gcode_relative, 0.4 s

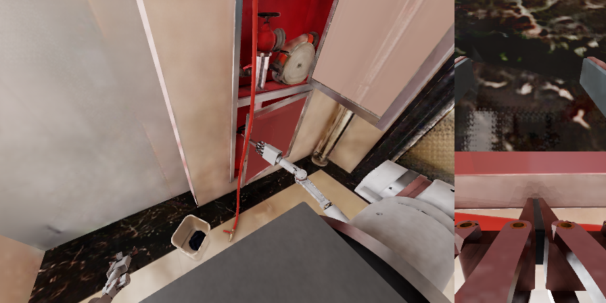R 635 -470 703, 98 18 0, -1 1 -100, 0. L 644 405 131, 74 2 -67, 0 -100 -2, 78. Base. Head -29 41. Camera 102 -27 1220, 66 -35 -66, -47 -88 0

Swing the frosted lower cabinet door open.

T1 G91 G1 X18.4 Y42.3 Z-4.4 A-1.9 B0.1 C-5.5 S0.0
